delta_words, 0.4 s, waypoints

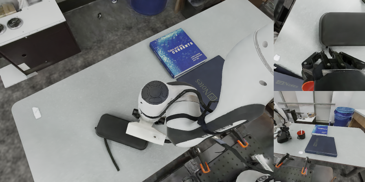R 47 741 165, 0 100 0, -95 0 31, 23. Camera 768, 0 92 39, 100 0 0

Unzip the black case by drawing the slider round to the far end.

R away 1 ccw 1 close 1
